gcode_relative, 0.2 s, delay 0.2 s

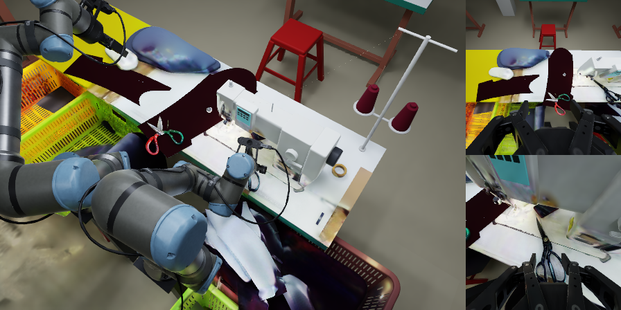R 433 -250 101, 51 19 -84, 34 -94 0, 57. L 378 271 413, 47 -2 -88, 2 -100 3, 88. Camera -122 -581 1189, 43 32 -85, 59 -80 0

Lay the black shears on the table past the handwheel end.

T1 G91 G1 X1.3 Y0.7 Z-1.7 A0.0 B0.2 C0.1 S57.0
